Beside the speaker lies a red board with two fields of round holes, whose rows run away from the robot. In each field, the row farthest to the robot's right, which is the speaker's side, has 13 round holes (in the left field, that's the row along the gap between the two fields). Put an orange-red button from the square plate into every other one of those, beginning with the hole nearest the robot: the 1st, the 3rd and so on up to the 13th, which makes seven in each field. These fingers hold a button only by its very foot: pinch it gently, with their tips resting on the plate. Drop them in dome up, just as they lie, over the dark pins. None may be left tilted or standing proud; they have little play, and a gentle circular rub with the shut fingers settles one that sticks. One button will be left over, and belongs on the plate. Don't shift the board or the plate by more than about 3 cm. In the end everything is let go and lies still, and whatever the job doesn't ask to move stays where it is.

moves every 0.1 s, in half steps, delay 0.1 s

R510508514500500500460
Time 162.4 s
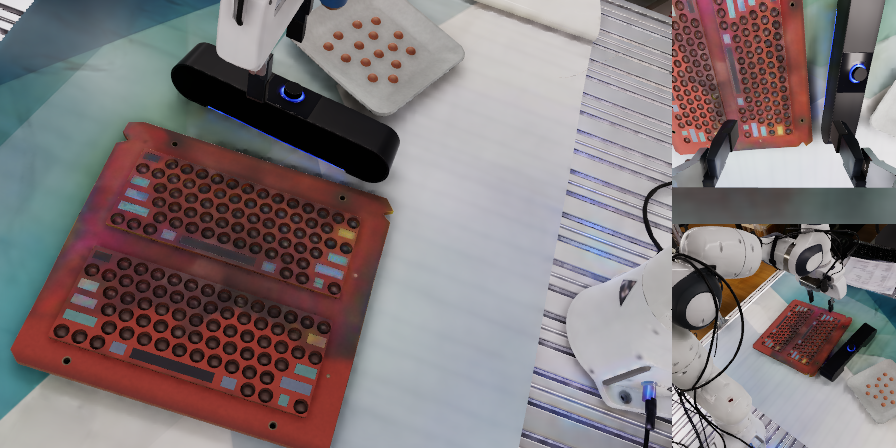C560 R509622360501600497535502593082e614518324

R520514529500500500460
R537526550500502500460
R548534568500504500476
R555540577502506500489
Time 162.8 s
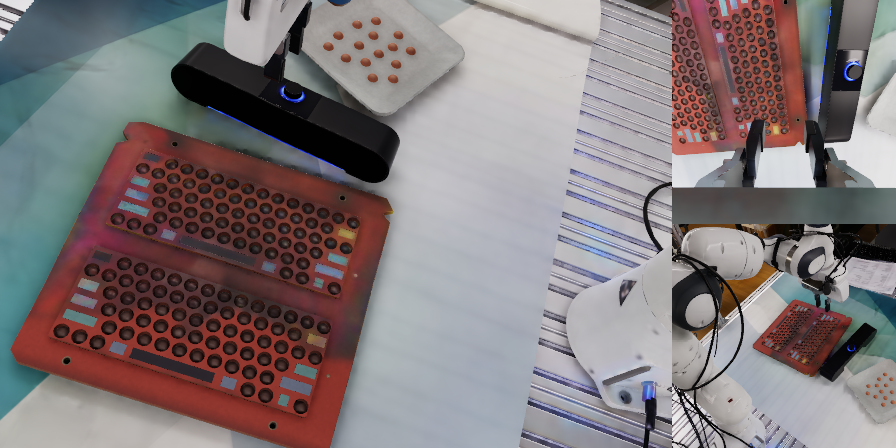C560 R512625365502600497537502593026e614518325

R556542580502508502500
R557544578504510503500
R557544576504510501500
R557546574504510501500
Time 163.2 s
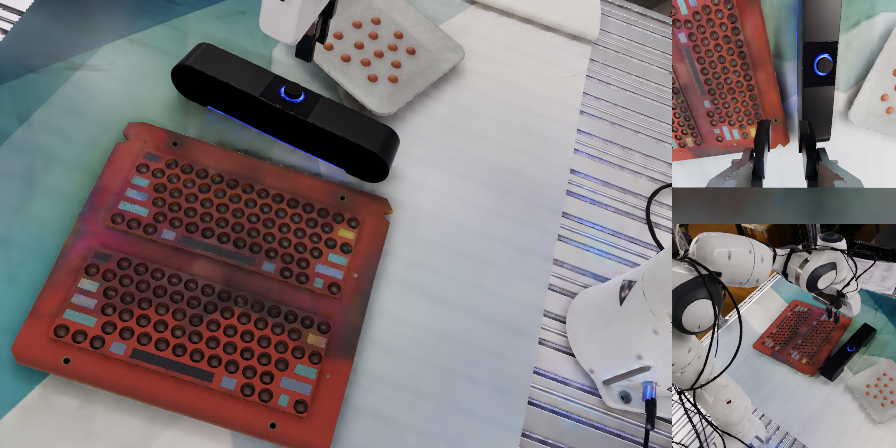C560 R520631377501600497544503590024e614518327

R555546573504510501500
R553548573504510501500
R553548573504510501500
R554550571504510501500
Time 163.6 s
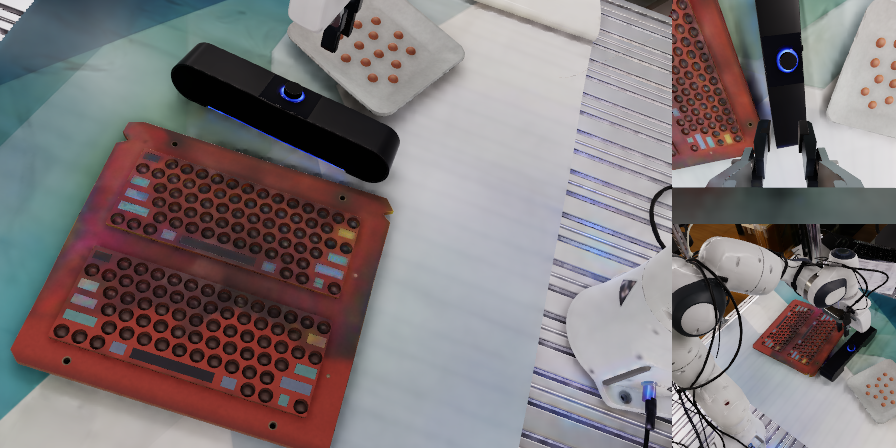C560 R528638388501600497550502586024e613518330

R554552571504510501500
R552556571504510499500
R552558569504510499500
R548562566504510501500
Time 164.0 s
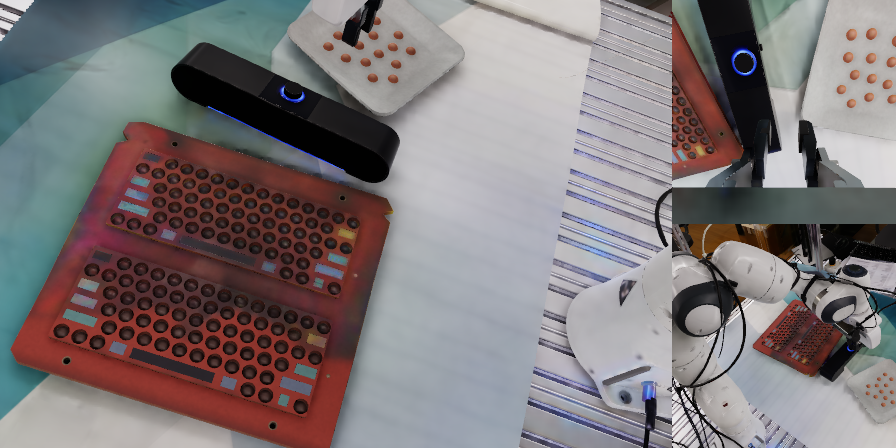C560 R535645398500600498556501583024e610519333

R548564566502510500500
R545568562502510500500
R541570559502510500500
R535576550500508502500
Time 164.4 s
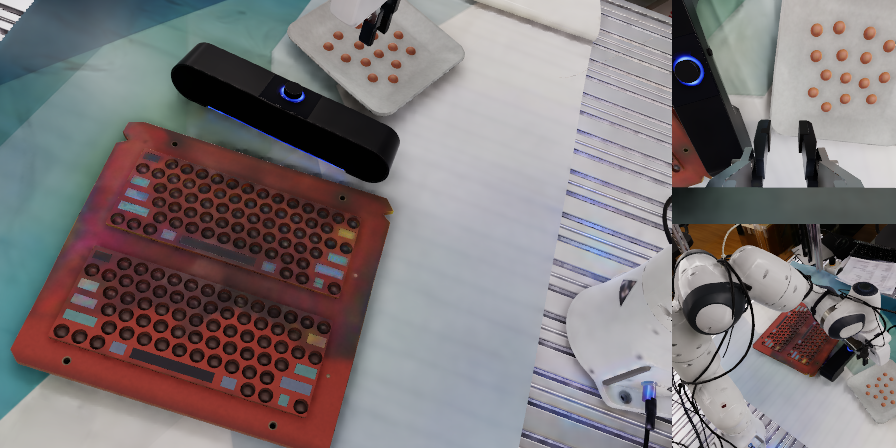C560 R542655408501600500561499579024e605522338

R528574543
R519560533
R512552526
R505544521
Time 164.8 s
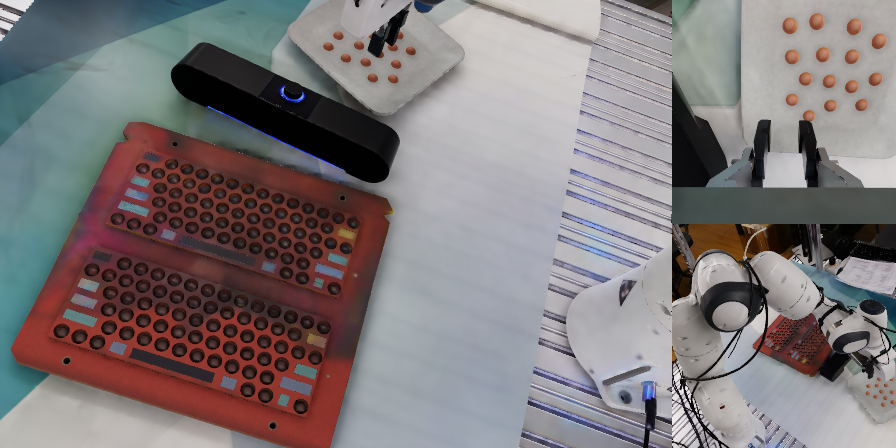C560 R547665412501600500563500577024e600525344

R499538518
R498534516
R496528514
R496524514
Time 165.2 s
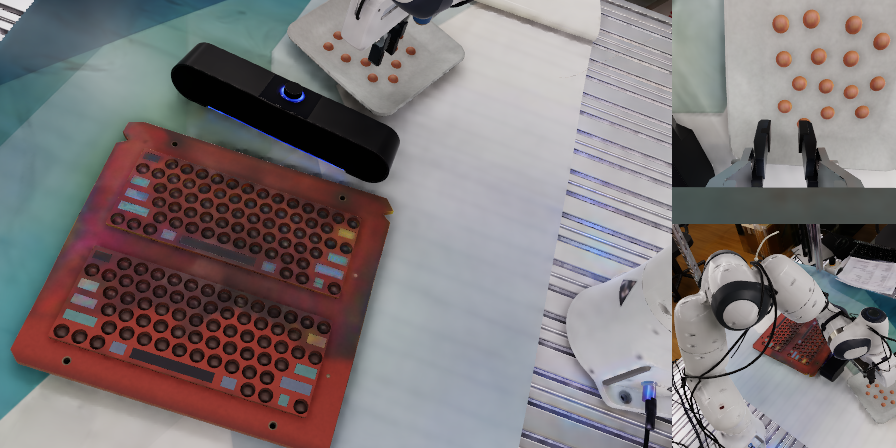C560 R548670414501600500563499577024e597527346

R494516511
R495512509
R493510507
R490510511
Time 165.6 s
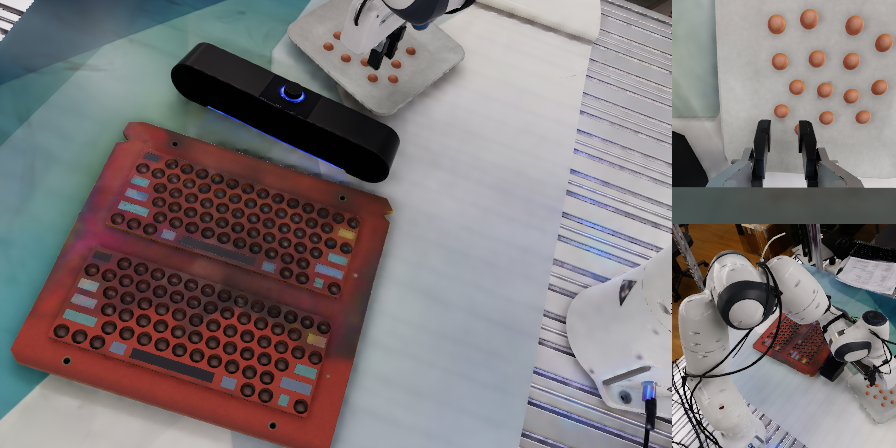C560 R548672414502600500563499577024e595528348

R488510514
R488510514
R490508513
R491504509
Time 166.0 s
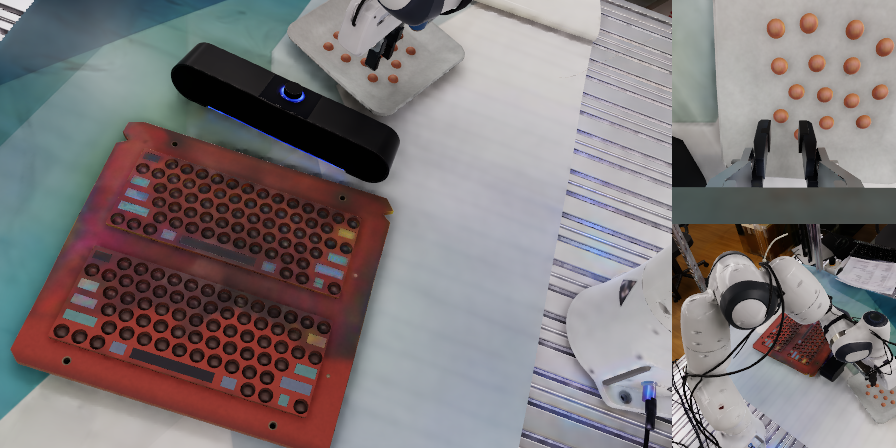C560 R548674415501600500563499577024e594529349

R493502507
R493502507
R495502505
R497502504
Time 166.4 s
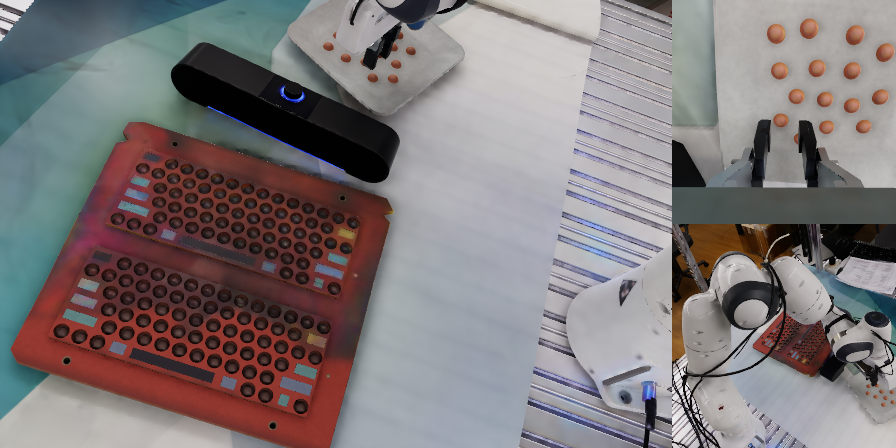C560 R547674416500600500563500578024e594529349

hold
hold
hold
hold
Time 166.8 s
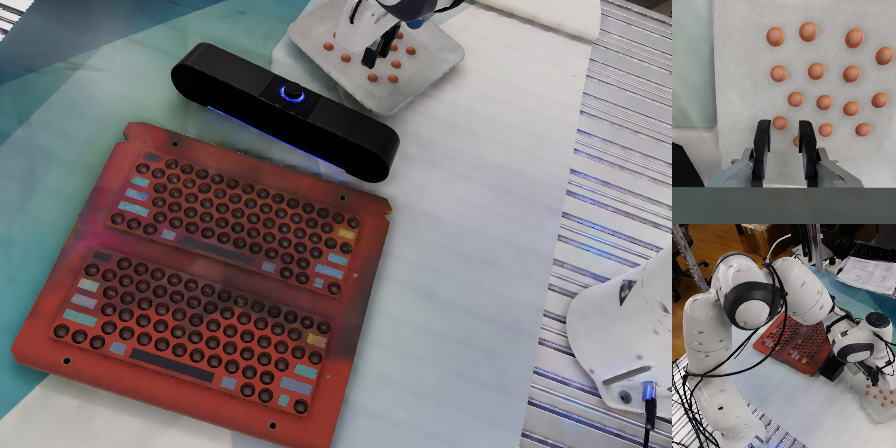C560 R546674416500600500563500578024e593530350

R500506498
R503512496
R503518494
R505522495
R505524493
R505524493
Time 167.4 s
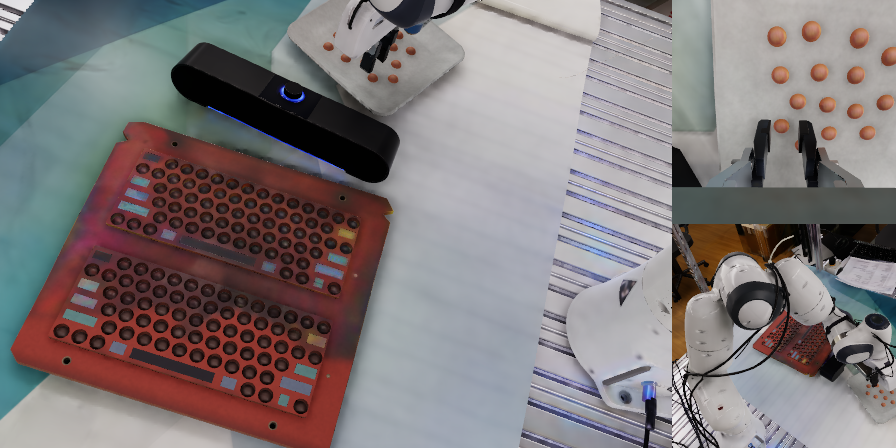C560 R546677416500600500563500578024e592531351

R505522491
R505522491
R507520491
R507520491
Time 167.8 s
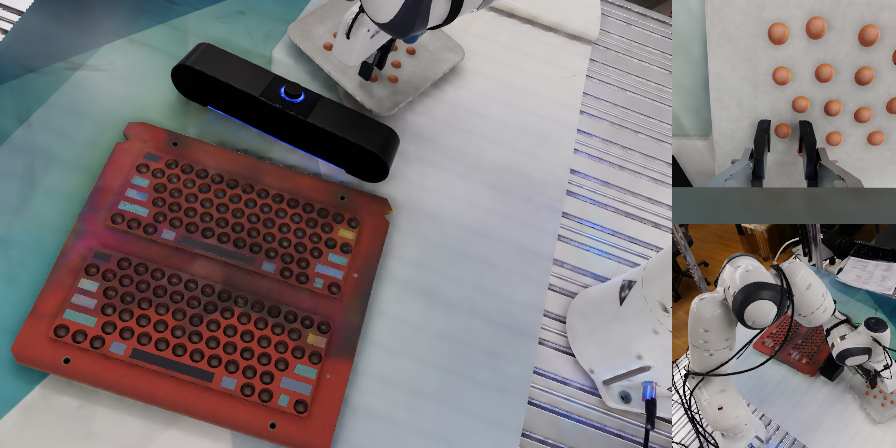C560 R547680415500600499563500578024e591532352

R507514493
R507514491
R508518489
R510518489
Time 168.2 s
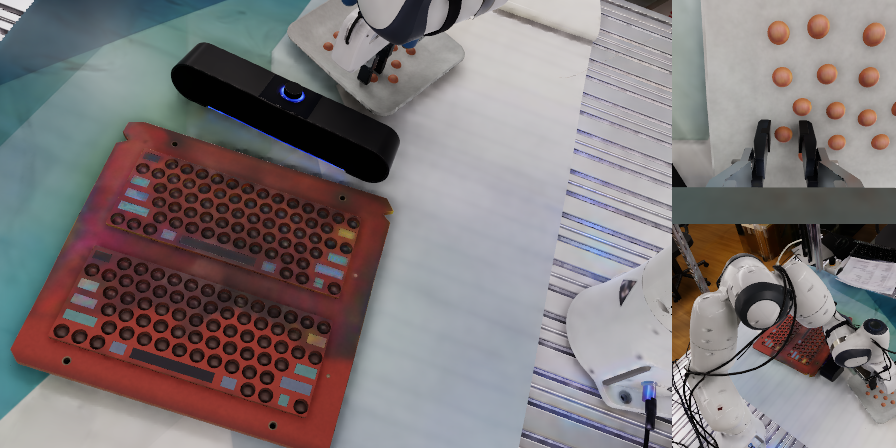C560 R546681415500600500563500578024e590533353

R510518489
R510518487
R510518487
R510518487
R510518487
R510518487
R510518487
R510518487
R512498488
R512476486
R515476484
R515478482
R512484486
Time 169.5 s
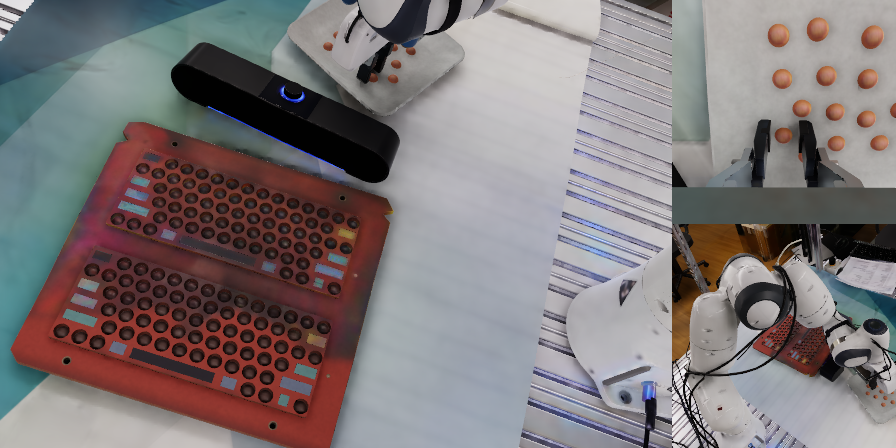C560 R546681415499600500563501578024e590533352

R510490489
R510492489
R510492489
R510492489
R510492489
R510492489
R510492489
R510492489
R509490491
R507492495
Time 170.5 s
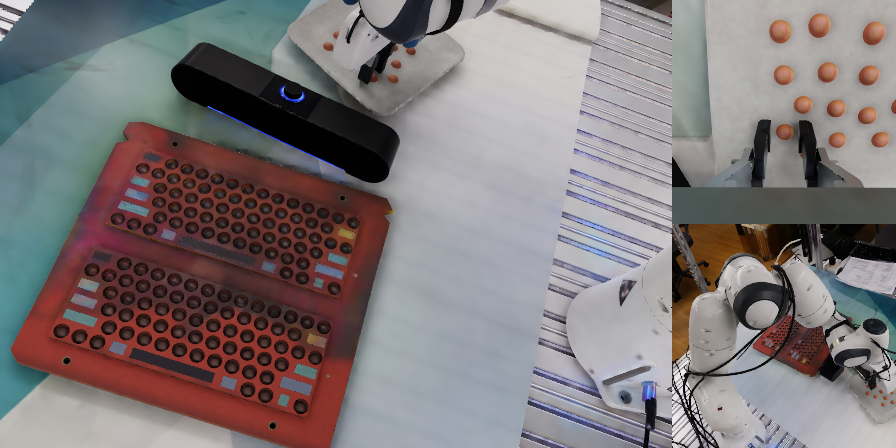C560 R547680414500600499563501578024e591532352

R505494497
hold
hold
hold
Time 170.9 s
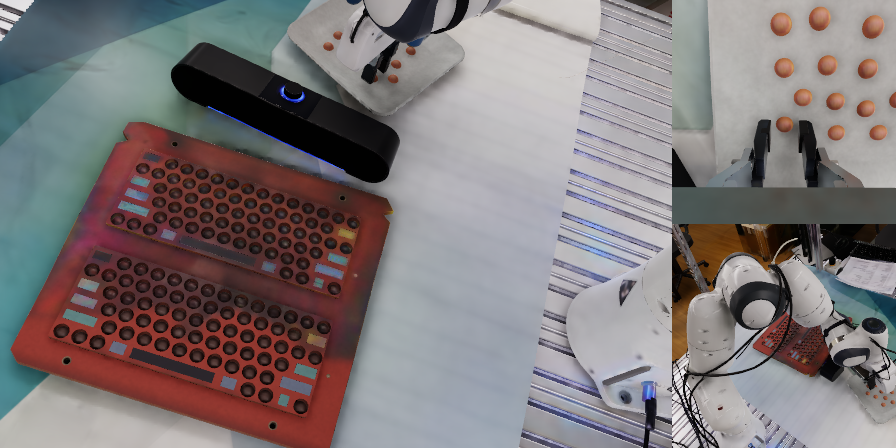C560 R548679414500600499562500578024e591531351

hold
hold
hold
hold
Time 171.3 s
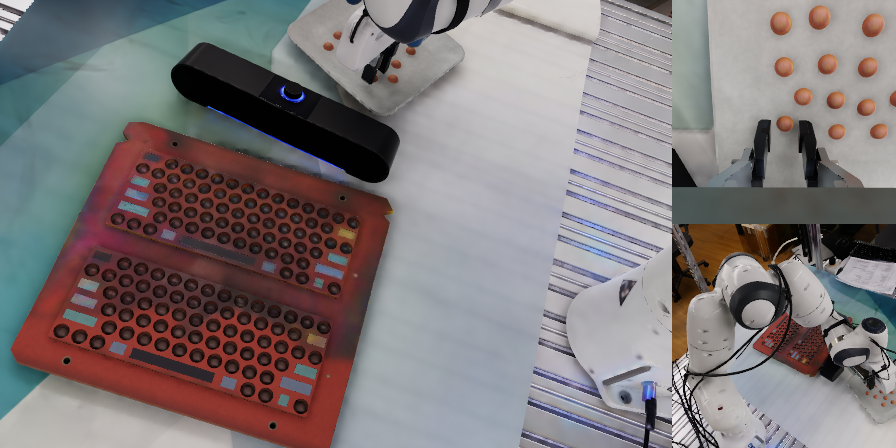C560 R548679414500600499563500578024e591531351

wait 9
R498504502
R498508502
R500512502
R498514502
R498516502
R495516503
R493512505
